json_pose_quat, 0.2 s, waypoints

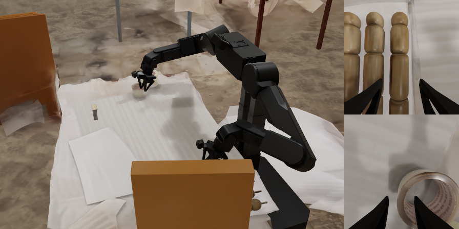R 303 -509 57, 30 10 -95, 35 -94 1, 38. L 258 280 113, 49 -5 -87, -8 -100 1, 57. Camera 823 1425 1239, -28 -78 -56, -94 34 0
{"right": {"position": [0.303, -0.509, 0.057], "rotation": [0.021, -0.971, -0.178, -0.158], "gripper": 0.038}, "left": {"position": [0.258, 0.280, 0.113], "rotation": [0.016, 0.967, -0.040, 0.253], "gripper": 0.057}}

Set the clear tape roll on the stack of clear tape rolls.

{"right": {"position": [0.305, -0.508, 0.048], "rotation": [0.023, -0.970, -0.178, -0.162], "gripper": 0.040}, "left": {"position": [0.259, 0.281, 0.126], "rotation": [0.012, 0.965, -0.042, 0.258], "gripper": 0.058}}
